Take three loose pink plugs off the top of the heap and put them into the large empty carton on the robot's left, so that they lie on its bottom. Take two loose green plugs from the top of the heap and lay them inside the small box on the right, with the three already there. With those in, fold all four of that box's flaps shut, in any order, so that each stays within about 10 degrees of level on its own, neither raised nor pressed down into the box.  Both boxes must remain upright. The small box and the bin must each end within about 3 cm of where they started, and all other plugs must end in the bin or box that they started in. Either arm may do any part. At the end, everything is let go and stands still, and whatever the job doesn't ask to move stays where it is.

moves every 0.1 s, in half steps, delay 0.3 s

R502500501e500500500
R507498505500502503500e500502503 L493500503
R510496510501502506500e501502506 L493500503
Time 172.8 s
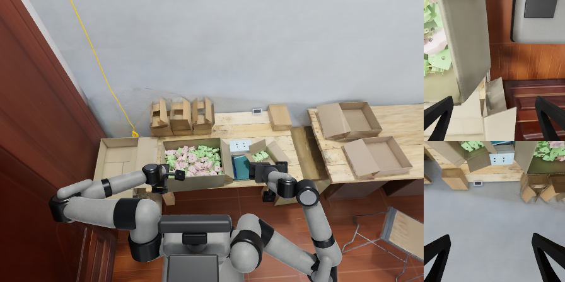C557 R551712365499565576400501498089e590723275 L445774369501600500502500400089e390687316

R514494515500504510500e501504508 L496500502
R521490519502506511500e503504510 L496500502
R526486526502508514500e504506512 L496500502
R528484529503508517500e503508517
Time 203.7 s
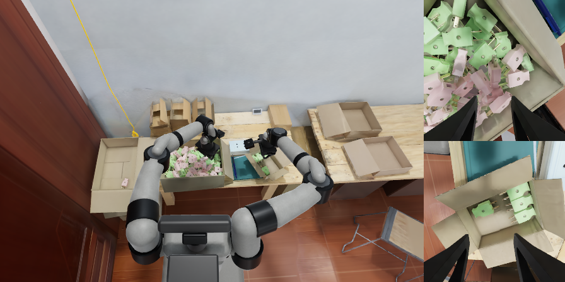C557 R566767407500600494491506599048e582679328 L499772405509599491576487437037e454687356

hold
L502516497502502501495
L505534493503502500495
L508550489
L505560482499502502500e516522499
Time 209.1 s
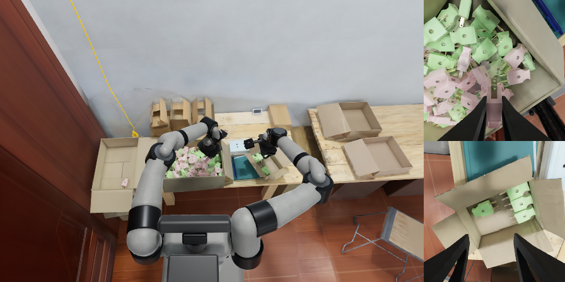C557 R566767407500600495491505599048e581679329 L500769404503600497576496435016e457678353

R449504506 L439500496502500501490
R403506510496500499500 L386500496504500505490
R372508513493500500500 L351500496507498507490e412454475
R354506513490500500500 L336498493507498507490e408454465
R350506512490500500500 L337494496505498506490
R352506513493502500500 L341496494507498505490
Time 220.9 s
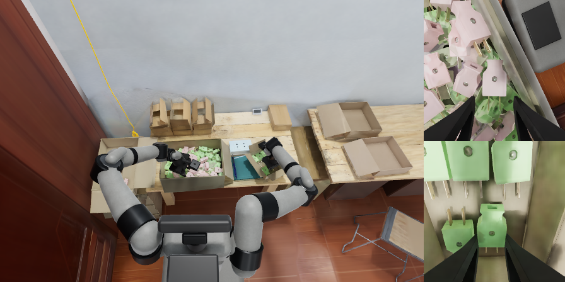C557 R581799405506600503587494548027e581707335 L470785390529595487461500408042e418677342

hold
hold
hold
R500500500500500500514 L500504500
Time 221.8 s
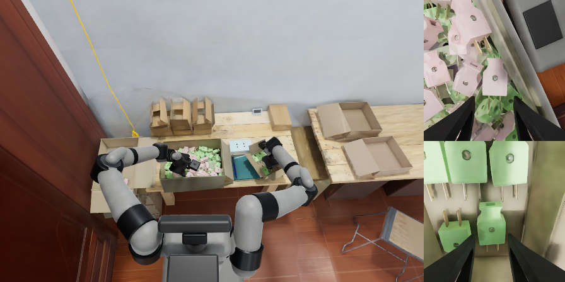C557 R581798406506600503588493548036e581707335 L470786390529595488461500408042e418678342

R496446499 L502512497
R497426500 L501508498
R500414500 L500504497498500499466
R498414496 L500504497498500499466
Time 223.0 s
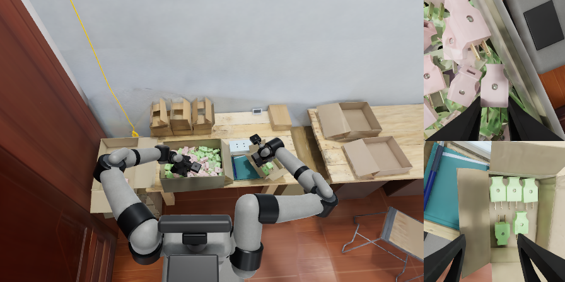C557 R558777401492595530587492549056e591696322 L471789390528595488461499408027e419679343

R498506489 L504492498
R497504490 L505494496
R497504490 L505494496
R496504492 L506492499
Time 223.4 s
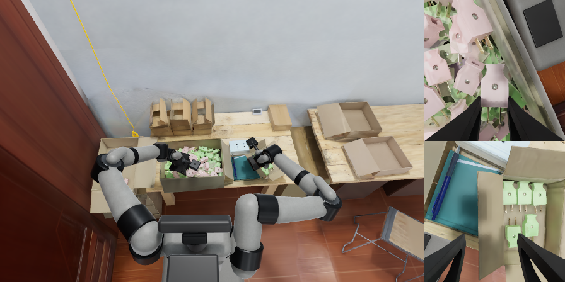C557 R557775401493593536587488548056e592694319 L470785390527596488461500408027e419677342

R499504494 L503494500
L502496501
hold
hold
hold
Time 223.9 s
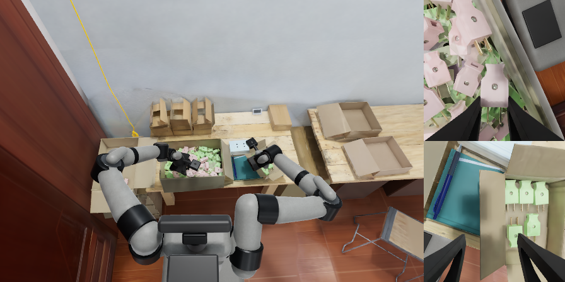C557 R557776401492593535587489548056e592694319 L470785390527595488461499408027e419676342

R503520502 L493468503504500508490
R504538505 L489440505507500517490
R505564511 L462420515516496526490
R499576516 L439420518519490528490
R495566514 L393452513521480522490
R494550513 L363478514522472513490
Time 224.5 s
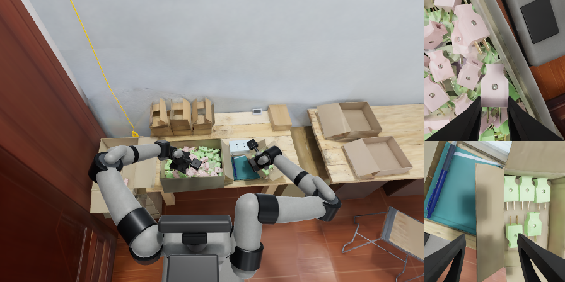C557 R558782401493594534587489548056e591698320 L469775391519598492461500408027e418669337

R502506514 L340500512524466512490e439496438
R514476512 L337502513524466512490e440504439
R525452513 L345508511523466509490
R532436520506502499500 L343518508521466508490
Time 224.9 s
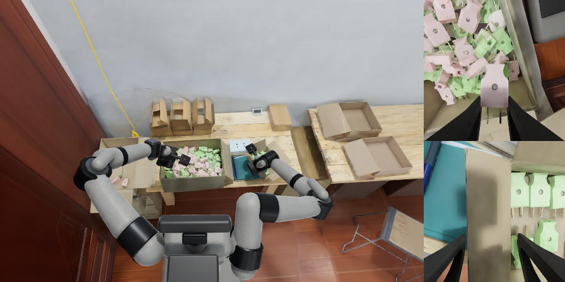C557 R558793402492594533587491548056e590703322 L444769392506600508476509403027e413662327

R539440525504502501492 L342536502520468509490
R548450526504500501492 L339542507522468510490
R553480532504500498485 L348556501520468509490e462548491
R558504539504502498491 L350564498518470510490e465556498
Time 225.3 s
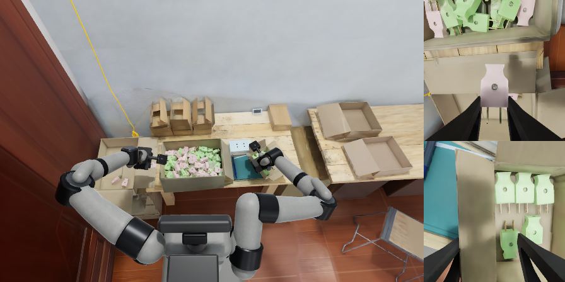C557 R563786403492594533587491548055e591700321 L420770395500597522493522403027e405663319

R540522533503502500489 L350566498518470510490
R517528529503500502495 L349566497518470510490
R502528518 L366574499517472507490
R501522516 L380582501515474506490
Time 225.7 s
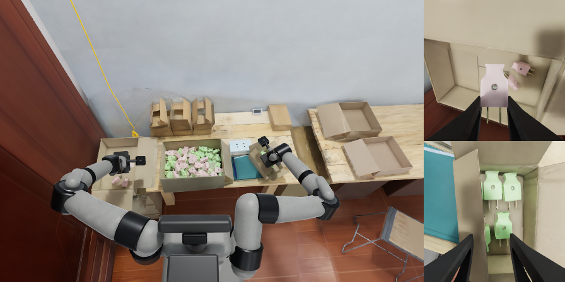C557 R574784409493594534588489547037e591698321 L387780397487592537514539409027e399673318

R498512513 L424586500507486505490
R498508513 L472584502500496500490
R498504510 L497596515
R498504510 L498612523
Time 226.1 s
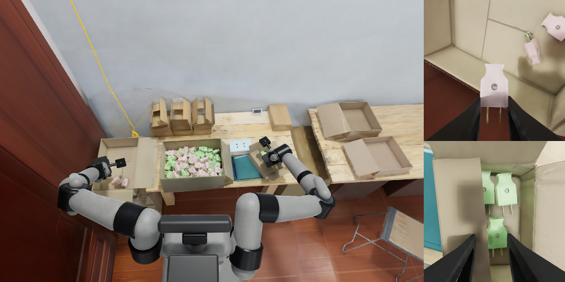C557 R575788410492594534588490547034e590701323 L363790398475587543526549417027e396684322

R499488519506500499500 L494606513
R500474527508500499500 L500592503
R499454529505480493500 L502566504
R497442525498460486500 L500550503
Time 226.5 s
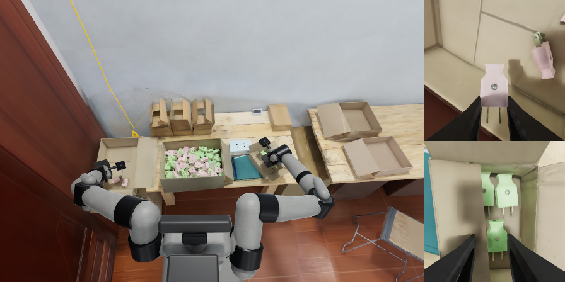C557 R575790411492594534587490547034e590701323 L359809403476587544528549418027e400701331

R493438531493440478509 L503532500
R488446538491426474509 L503518495
R480452547488414472506 L503508495499500502514e493504495
R484452550486408468500 L499506494499500502510e492502494
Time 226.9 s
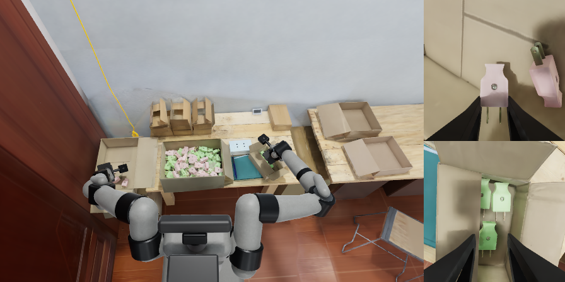C557 R576782414493595529572485567037e589698325 L359818405476586544527550418027e404711335

R482456551486414471500 L500508493497500500509
R480462549487422474500 L495510487
R477478547488426475500 L501488491
R472486547488428475500 L504468491
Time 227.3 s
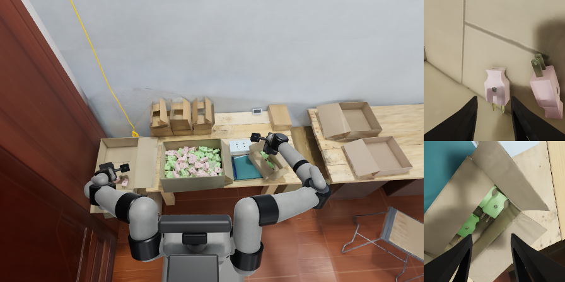C557 R574775422500599515516485598042e584694331 L361818406477586545527550418036e404711334

R470490547489436480500 L501434491
R470488547493442483500 L500408497
R479492529497468490500 L500382493506498502500
R484494513500490497500 L501368488505498503500
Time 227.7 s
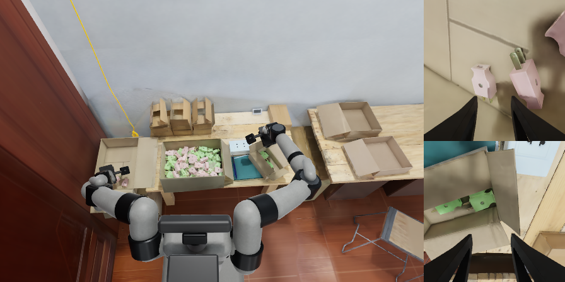C557 R571774429512599508465496594042e578695338 L362816401477588541527547416036e401705331

R493492507 L499388492505498503500
R499492504 L496414499506498502500
R500492507 L500458497
R498490506 L503486500
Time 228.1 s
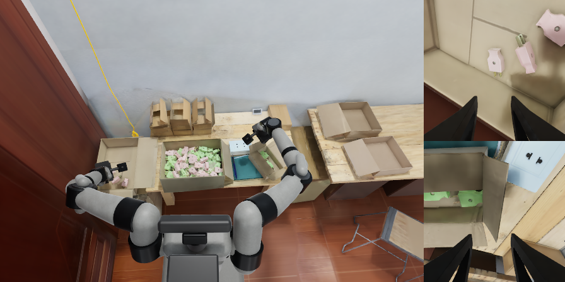C557 R568774432515599508452500588042e574696342 L363795398476587543527549417036e396690324

R499492504 L500496503
R498494503 L502496504
L502496504
L502496504
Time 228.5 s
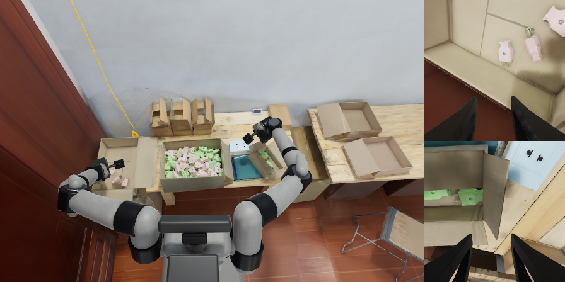C557 R568773432515598508452500588042e574696342 L363790398476587544527549417036e395684321

L502496504
L502496501
hold
hold
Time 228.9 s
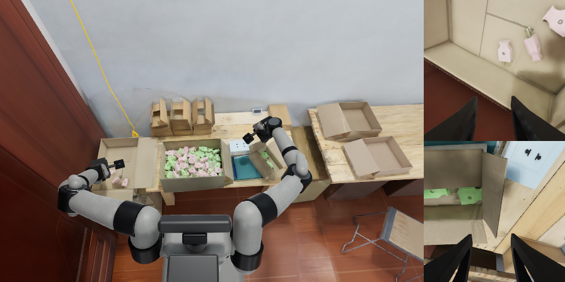C557 R568773432515598509452500588042e574696342 L363791397476587544527549417036e395684321

hold
hold
hold
R503530500
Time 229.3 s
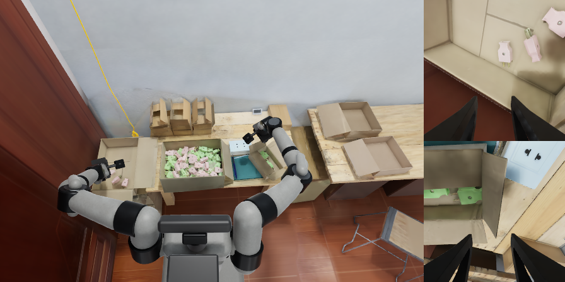C557 R568773432515598509452500588042e573696343 L363790398476587544527549417036e395684321

R507562500
R507582497
R504594488
R501542481
R502492477
R516468467
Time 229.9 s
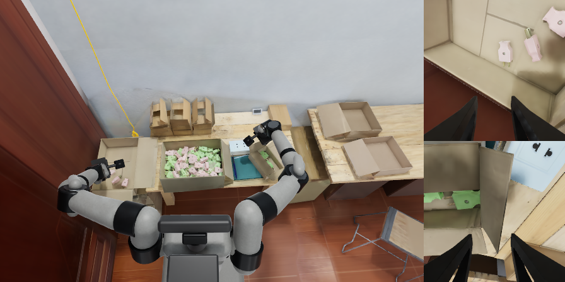C557 R570782433516598509453500588042e572699344 L363790398476587544527549417036e395684321

R532466461
R538494449500502500494
R539518447500502500494
R534532455500502500494
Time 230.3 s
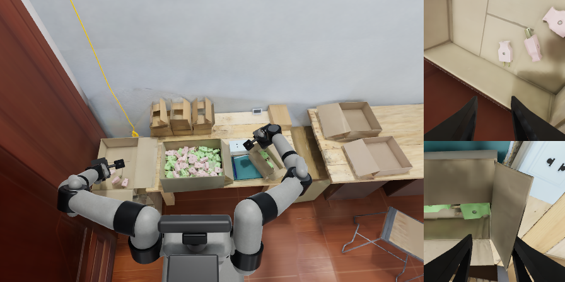C557 R571781427515599509452500587042e576698340 L363790398476587544527549417036e395684321

R526538462
R514538473
R508536479
R504530488
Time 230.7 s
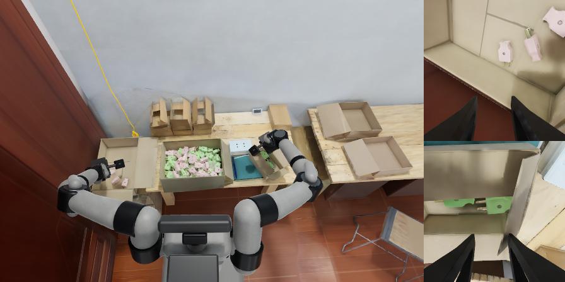C557 R577783420515598510452498588035e581695335 L363790398476587544527549417036e395684321

R502526490
R504522491
R503520492
R503506502501500498500
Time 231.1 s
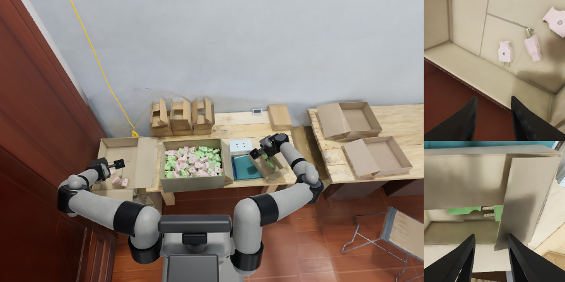C557 R577787419514599510452498588035e582696334 L363790398476587544527549417036e395684321

R505490511504500498500
R514476483507500507522
R523466453510498514522
R548452414512500521515
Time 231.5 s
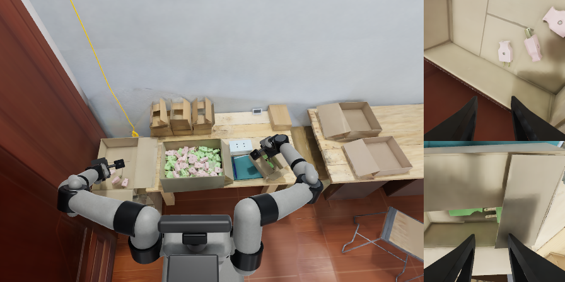C557 R578787418514598510452498588035e583695332 L363790398476587544527549417036e395684321

R561446392514500525500
R563458385516500526500
R564472391514500525500
R545496414511500520500
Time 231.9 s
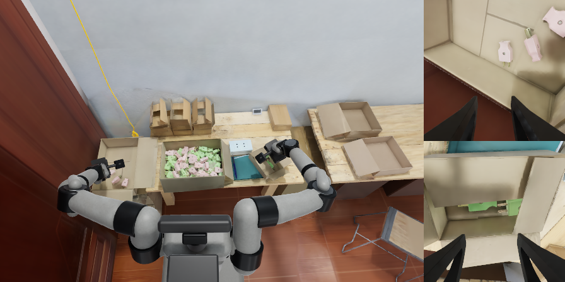C557 R582779406499598519452483586056e588687320 L363790398476587544527549417036e395684321

R530512436506500516500
R508520461500498510500
R502516480
R504510491
